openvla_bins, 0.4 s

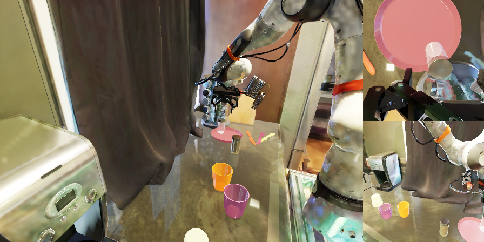R 246 -52 1034, 2 87 50, -95 -14 28, 88. Camera 502, -1 -92 -38

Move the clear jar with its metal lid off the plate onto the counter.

128 127 129 128 128 127 254
